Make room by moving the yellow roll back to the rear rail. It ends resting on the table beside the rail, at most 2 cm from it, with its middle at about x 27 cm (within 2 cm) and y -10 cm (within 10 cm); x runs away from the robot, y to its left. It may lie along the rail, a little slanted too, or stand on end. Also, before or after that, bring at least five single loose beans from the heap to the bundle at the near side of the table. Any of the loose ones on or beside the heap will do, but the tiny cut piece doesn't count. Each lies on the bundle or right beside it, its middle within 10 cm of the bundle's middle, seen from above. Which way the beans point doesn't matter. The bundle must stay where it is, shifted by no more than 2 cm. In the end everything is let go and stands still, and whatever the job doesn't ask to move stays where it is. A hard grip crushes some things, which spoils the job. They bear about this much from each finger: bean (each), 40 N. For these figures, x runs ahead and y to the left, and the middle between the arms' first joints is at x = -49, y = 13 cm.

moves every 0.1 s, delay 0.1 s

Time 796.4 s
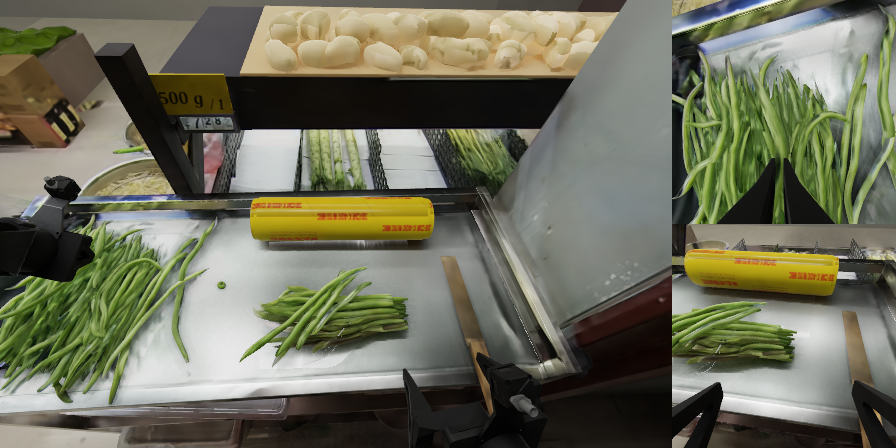C552 R537601271483548586598500520099e550618161 L401608313493589544598515485006e360557229

L539504493499506499500
L542504492498506499500
L544505491498506500500
L539504493499506500500
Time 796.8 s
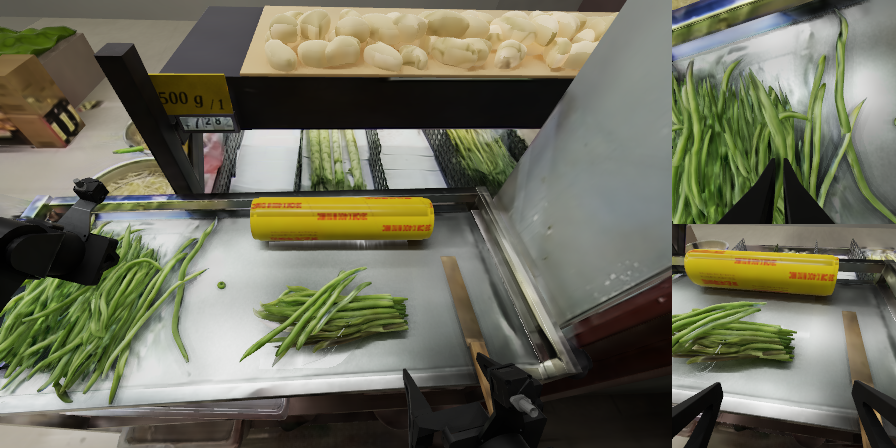C552 R537601271483548586598500520099e550618161 L412608312497590543597513481006e365558231

L543503493500507499500
L542502492500506499500
L537503493499505500500
L542503492499506500500
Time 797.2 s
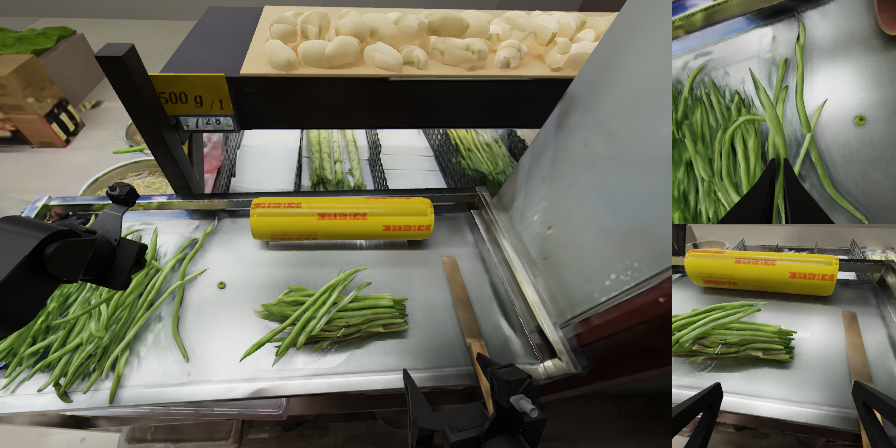C552 R537601271483548586598500520099e550618161 L426608310501591542596510475006e372559234

L543502492500506500500
L536502494500506500500
L538502493499506499500
L539501493499505499500
